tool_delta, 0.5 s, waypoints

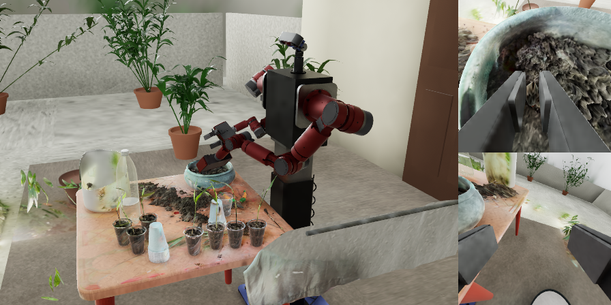R -111 743 2210, -88 36 -32, -43 -29 85, 78. L -117 782 1883, -45 69 57, 79 0 61, 13. Camera 879, 0 34 94, 100 0 0

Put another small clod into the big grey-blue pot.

R500500500500500500499 L496500509500500500515
